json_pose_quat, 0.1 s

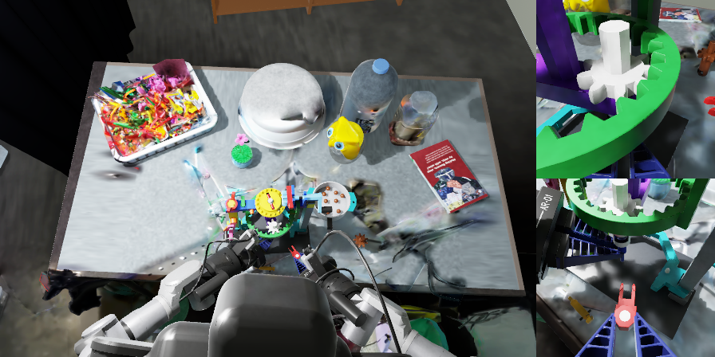R 322 -107 135, 62 55 -56, 68 -74 2, 18. L 395 -28 100, 63 -71 -30, -75 -66 -1, 12. Camera 39 -12 1326, 40 0 -91, 5 -100 2
{"right": {"position": [0.322, -0.107, 0.135], "rotation": [0.161, -0.822, -0.325, -0.440], "gripper": 0.018}, "left": {"position": [0.395, -0.028, 0.100], "rotation": [0.239, 0.735, -0.334, 0.540], "gripper": 0.012}}

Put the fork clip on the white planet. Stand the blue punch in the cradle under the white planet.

{"right": {"gripper": 0.003}, "left": {"position": [0.395, -0.028, 0.107], "rotation": [0.240, 0.735, -0.333, 0.540], "gripper": 0.000}}
